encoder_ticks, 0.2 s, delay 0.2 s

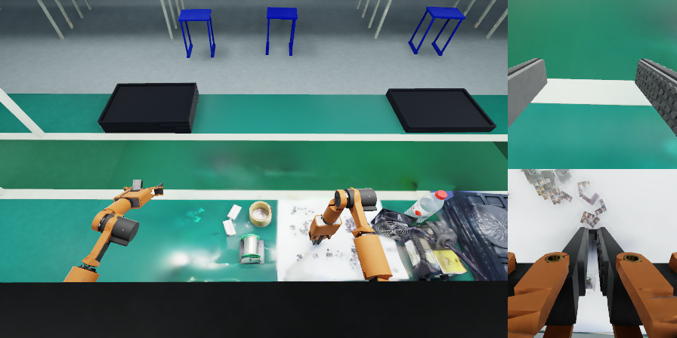R joints 113 -94 -91 -66 -4 90 -2, 380 -239 15, -1 0 -100, 8 -100 0, 7. L joints -81 -88 104 -100 16 44 -21, 563 395 126, 75 0 -66, 1 -100 1, 72. Torso joints 56. Base. Camera 59 0 925, 59 0 -81, 0 -100 0
3339,977,1018,1296,2007,3072,2020,7,1131,1043,3229,906,2230,2549,1809,72,56,0,0,2048

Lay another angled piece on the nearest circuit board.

3338,977,1018,1277,2007,3093,2018,0,1131,1043,3229,906,2230,2549,1809,72,56,0,0,2048
